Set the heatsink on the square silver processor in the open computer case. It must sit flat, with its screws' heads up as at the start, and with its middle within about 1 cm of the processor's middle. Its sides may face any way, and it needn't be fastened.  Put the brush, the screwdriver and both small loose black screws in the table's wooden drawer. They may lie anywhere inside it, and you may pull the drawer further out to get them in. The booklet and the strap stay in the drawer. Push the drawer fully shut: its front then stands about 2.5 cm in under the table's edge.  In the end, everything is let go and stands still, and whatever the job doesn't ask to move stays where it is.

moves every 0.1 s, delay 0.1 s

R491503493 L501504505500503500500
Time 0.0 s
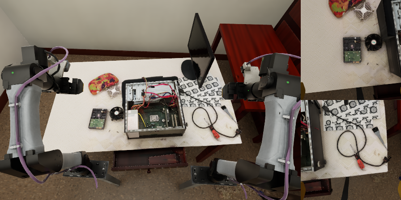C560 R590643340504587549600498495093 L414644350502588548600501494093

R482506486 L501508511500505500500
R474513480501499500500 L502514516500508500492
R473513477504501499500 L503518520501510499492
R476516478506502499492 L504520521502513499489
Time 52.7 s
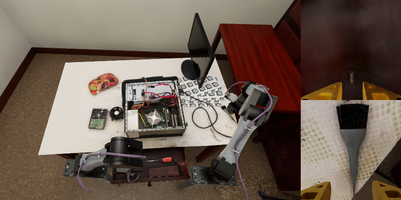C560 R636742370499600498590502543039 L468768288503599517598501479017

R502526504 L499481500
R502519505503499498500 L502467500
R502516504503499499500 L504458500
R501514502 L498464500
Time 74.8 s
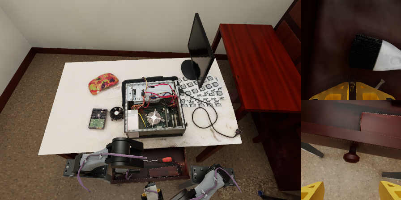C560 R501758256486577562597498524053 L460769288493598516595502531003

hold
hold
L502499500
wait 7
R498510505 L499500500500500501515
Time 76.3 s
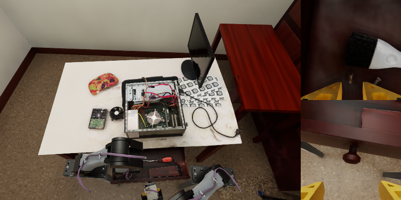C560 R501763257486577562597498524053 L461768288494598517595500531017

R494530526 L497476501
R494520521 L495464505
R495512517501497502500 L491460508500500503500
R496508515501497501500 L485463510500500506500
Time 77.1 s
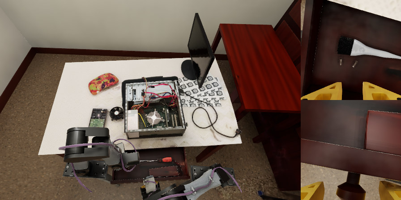C560 R499772265485578560597500524053 L463747294500599517595495532017

R501504532509502500500 L482470526498503509500
R502503540512504500500 L486469530498503507500
R503502537512503500500 L491479520498503506500
R503500544516503500500 L490479520498504505500
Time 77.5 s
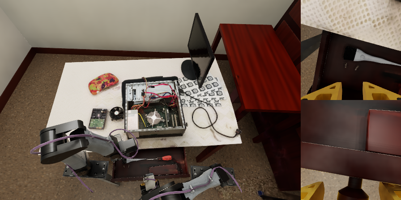C560 R498773269486577562598501521053 L459737303496598517594498533017

R502499549519504500500 L487478522498504505500
R502498545517503500500 L489479522498502503500
R502497552519505500500 L490477524499503501500
R502495556521505501500 L486478523499504502500
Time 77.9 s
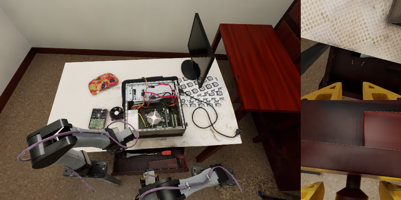C560 R498774278488571569599501517053 L456731309494598516595501532017

R502495560524506501500 L480477525499503501500
R502494563525507501500 L478476526499503500500
R502493563525507500500 L476479526499504500500
R501492562525507500500 L476481526498505500500
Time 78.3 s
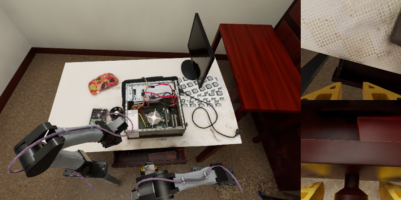C560 R498774290491562578599501511053 L449726316492598517594502533017

R502492558521504500500 L481490523498505499500
R502492555517503499500 L487497522498506498500
R503492540512501499500 L497499515499506497500
R503493536510501499500 L504499512500505496500
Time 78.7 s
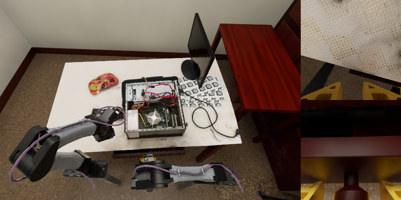C560 R497774306496549587600500505053 L439723322490598515595505532017

R503493533509500500500 L509499511501503495500
R503495527508500500500 L509499511501501495500
R502495527507501501500 L509499511501500495500
R502495526507501500500 L509499511501499495500
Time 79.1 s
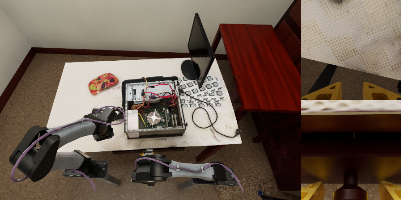C560 R497773312495547588600499506053 L439723322490598514596506528017

R504495522506502500500 L509498510501499496500
R504495522506502501500 L507497509502499497500
R504495521506502501500 L504498505
R504495521505502501500 L501500502
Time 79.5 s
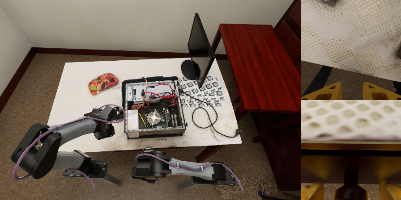C560 R496773316495546589600498507053 L441722325493599515596502528017

R504495522505502502500
R504495522505502502500
R504496521505502502500
R504496521505503502500
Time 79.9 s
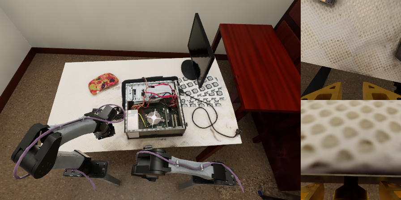C560 R496773318494546589600496508053 L441722325494599515596502528017

R504496521505504503500
R503495521504505504500
R503495521504506505500
R503495521504506506500
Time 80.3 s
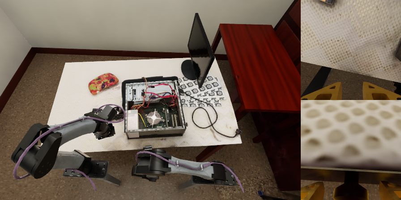C560 R496774318494546589599494510053 L441722325494599515596502529017

R504495521504506506500
R504495521504506506500
R503495521504506506500
R504495521504506506500
R503494510504506506500
R503493499504506506500
R503492486504506505500
R502491473504504504500
R500486464503503504500
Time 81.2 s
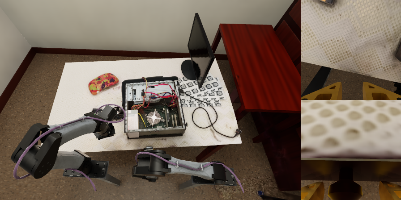C560 R497774316496545589600496506053 L441722325494599515596502529017

R501481463501503504500
R502466468498504503500
R501452471494505504500
R498442470490505504500
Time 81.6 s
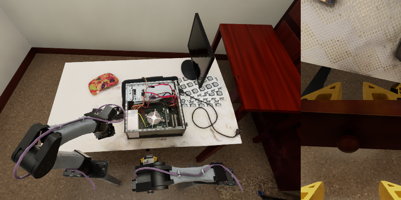C560 R498772304495545589600495508053 L441722325494599515596502529017

R503439469486504502500
R508452473487504499500
R513464479489503497500
R513482489492503496500
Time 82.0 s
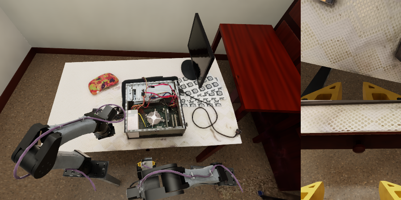C560 R494752293494555583600502506053 L441722325494599515596502529017

R514492496495503496500
R510496500497503497500
R506496501
R504495501
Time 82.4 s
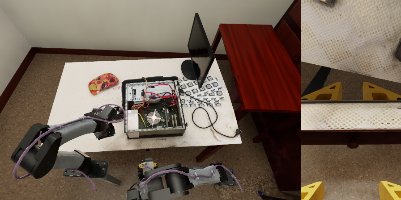C560 R497750291497559581600498505053 L441722325494599515596502529017

R502495501
R501495501
R500496501
R500497501
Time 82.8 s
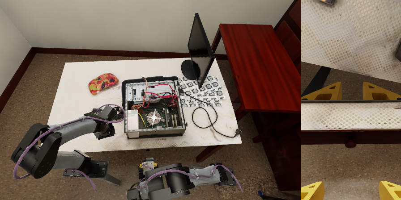C560 R497749290498559580600498504053 L441722325494599515596502529017

hold
hold
hold
hold
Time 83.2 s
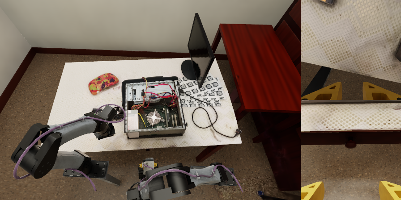C560 R498749290498560580600498504053 L441722325494599515596502529017

hold
hold
hold
hold
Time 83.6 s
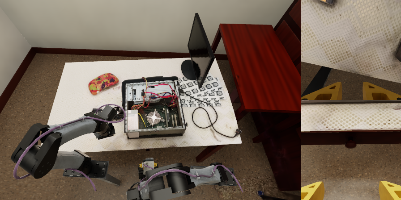C560 R498749290498560580600498504053 L441722325494599515596502529017

hold
hold
hold
hold
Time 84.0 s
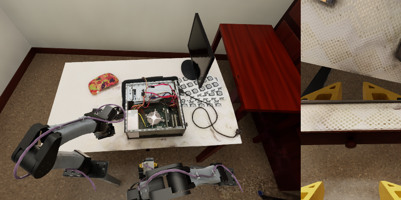C560 R498749290498560580600498504053 L441722325494599515596502529017

hold
hold
hold
hold
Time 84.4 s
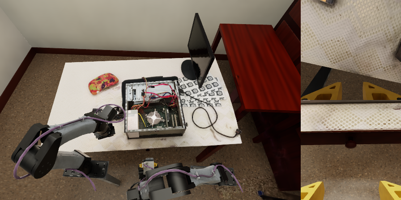C560 R498749290498560580600498504053 L441722325494599515596502529017

done
